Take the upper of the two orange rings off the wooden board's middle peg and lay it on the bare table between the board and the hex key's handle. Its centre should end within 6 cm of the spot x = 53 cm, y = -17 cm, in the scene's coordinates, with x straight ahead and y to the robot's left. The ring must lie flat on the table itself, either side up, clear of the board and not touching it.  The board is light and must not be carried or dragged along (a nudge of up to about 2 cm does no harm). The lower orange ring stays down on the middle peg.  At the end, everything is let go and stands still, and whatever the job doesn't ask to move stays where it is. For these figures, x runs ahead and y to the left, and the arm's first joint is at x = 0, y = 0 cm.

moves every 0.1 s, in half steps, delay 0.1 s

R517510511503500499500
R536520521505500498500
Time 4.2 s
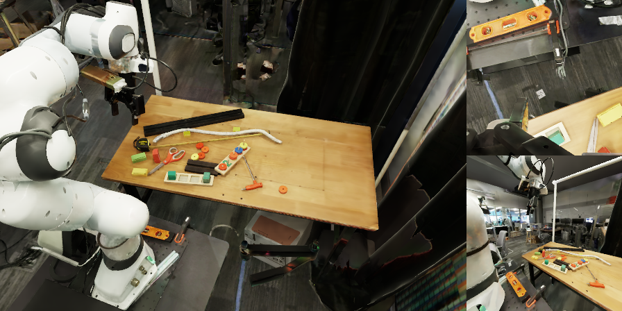C549 R410677440485594470416504555081e401601344

R559534534506500496500
R577544542506500496500
R574542540
R577544542504498500500
R578544544
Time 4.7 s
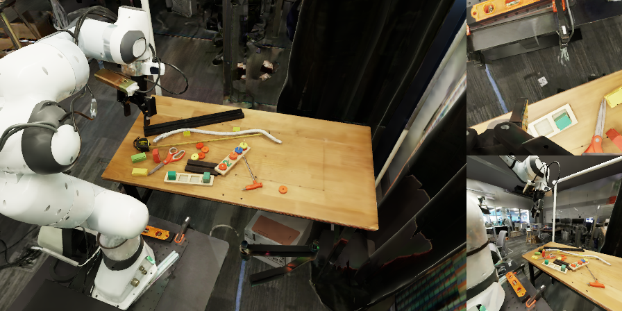C549 R419683446486595473417504556081e403600348

R584544547505498498500
R565530535
R566530538
R570530543505498498500
R580534550506496496500
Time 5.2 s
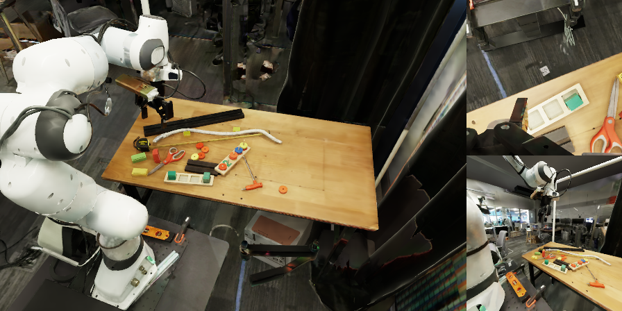C549 R431691452486596476418503557081e406598356

R564524542
R568528544
R570530547503498499500
R581536553505498498500
R567528541
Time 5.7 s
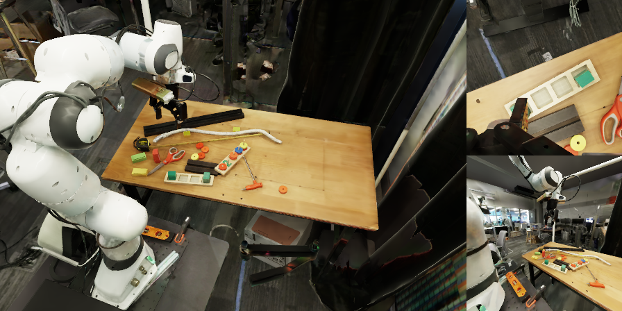C549 R441697458488597478418502557081e410598363

R570532543
R573534546504496497500
R581538553506496496500
R566530543
R569534542
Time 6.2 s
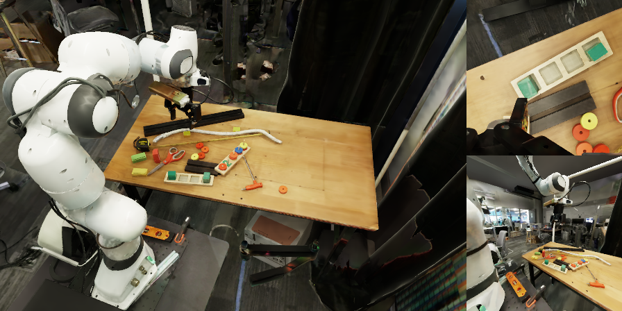C549 R452705464488598481418501558081e415599372

R572536544504496497500
R583542549
R567532541
R570536543504498497500
R573540546
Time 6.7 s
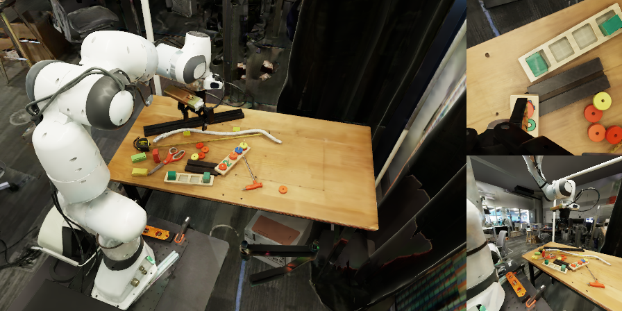C549 R462712470489598483418501558081e421601381

R582546551506498496500
R568534539
R569540540
R573544542504496497500
R579550547505496496500
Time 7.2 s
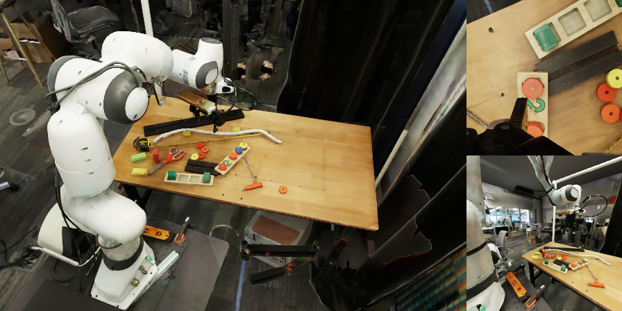C549 R472719476490598485419500559081e427604389

R565538540504496497500
R568544539
R570548543504496497500
R577556546506496496500
R564544537505496496500
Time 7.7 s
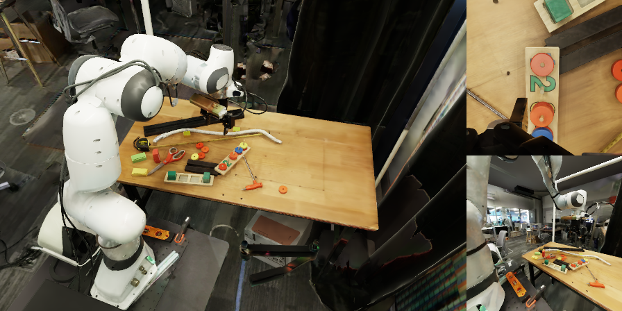C549 R482728481491599488419500559081e433609397

R562552536504496497500
R564556537504496497500
R570564543506498496500
R559550534505498496500
R553554532504498497500
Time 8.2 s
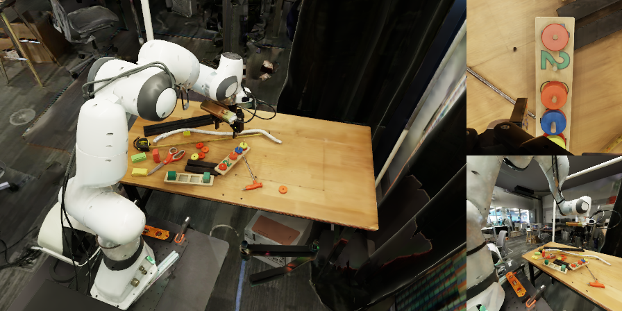C549 R490738486492599490419499559081e439615404

R546550528505496498500
R543548526505496498500
R539546524505496498500
R532534521
R527528518
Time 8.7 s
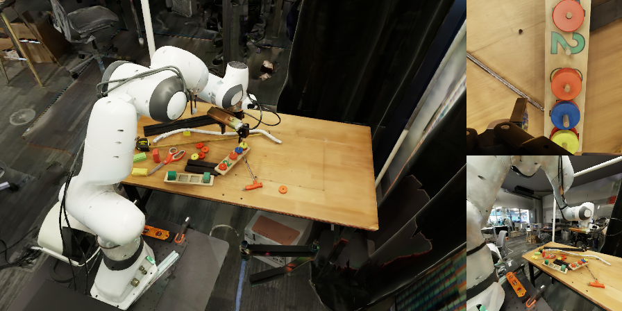C549 R496748489493599491419499559081e443621409

R523522516
R520520514
R518518514
R519518512
R519518512
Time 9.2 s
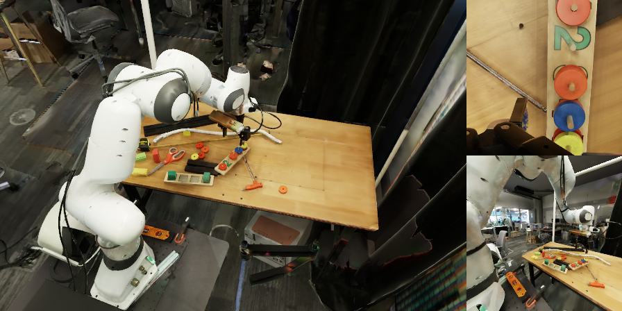C549 R497753489493599491419499559081e445624411

R519518512
R517514511
R517508511
R517502511
R517500511
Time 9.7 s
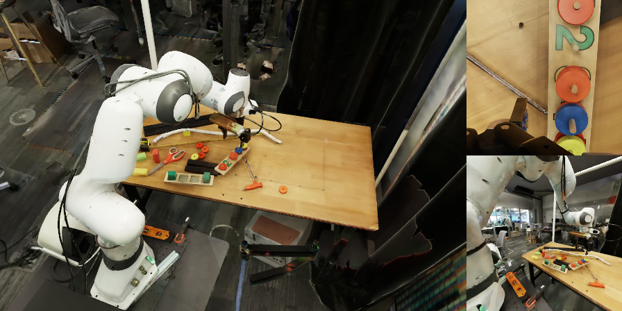C549 R497755489493599491419499559081e446625412

R515498510
R515498510
R513500509
R508502506
R504502505
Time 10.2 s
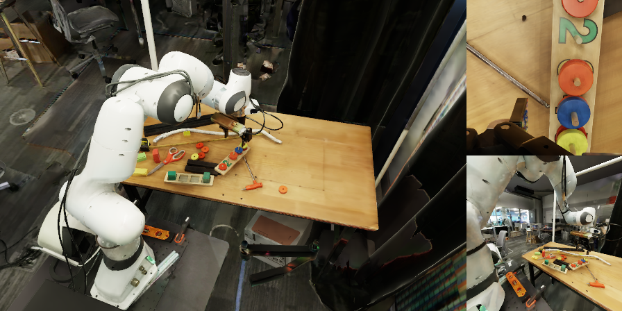C549 R499755490493599492418499558081e446626412

hold
hold
hold
hold
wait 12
R496516500501502498475
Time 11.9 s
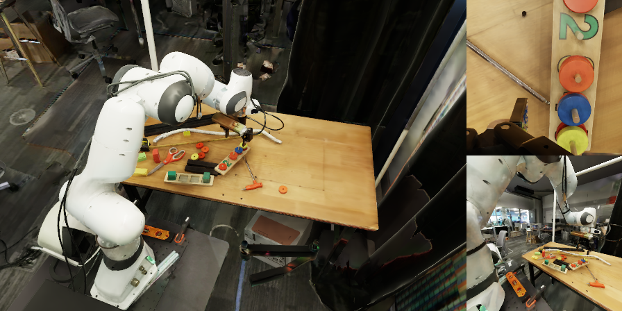C549 R500755491493600493418499558081e447626413

R495534502503502499475
R493560501503502499479
R493576501502504501488
R492576503
R492568503
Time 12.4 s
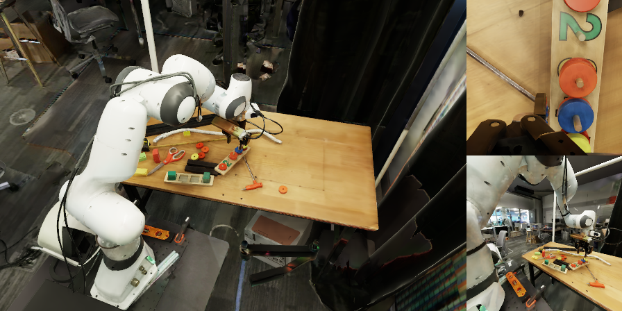C549 R499762491493600494419498558056e448628414

R495556504
R496544507
R495536509
R497530510
R497526510
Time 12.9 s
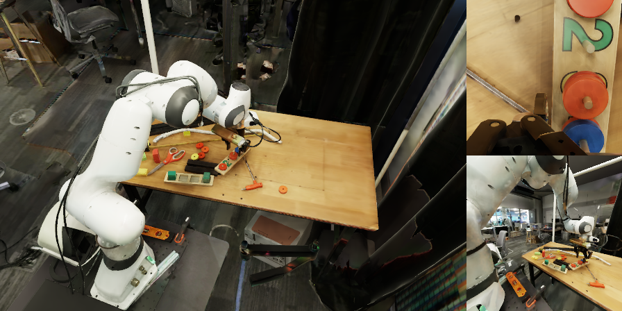C549 R498770490493600494419498559056e449633417

R497526510
R497526510
R497526510
R499520511
R499516511
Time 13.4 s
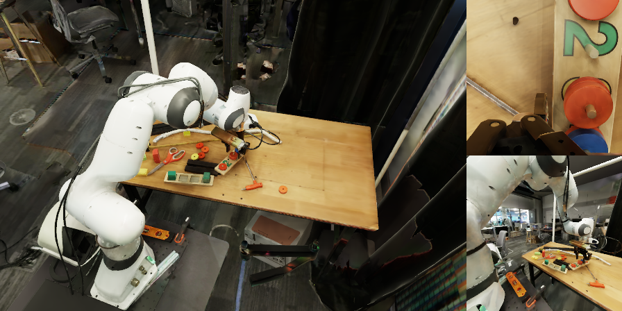C549 R498774490493600494419498559056e450634418

R498510513
R498508513
R499508511
R499508511
R500508509
